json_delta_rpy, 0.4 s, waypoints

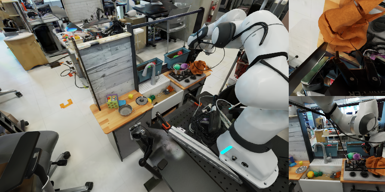R 670 -526 155, 27 -21 -94, -35 89 -30, 50. Camera -15 472 781, 60 -40 -70, -56 -83 -1

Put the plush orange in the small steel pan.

{"arm": {"position": {"x": -16.7, "y": 20.0, "z": 51.0}, "rotation": {"roll": 0.9, "pitch": -0.1, "yaw": -1.2}}}
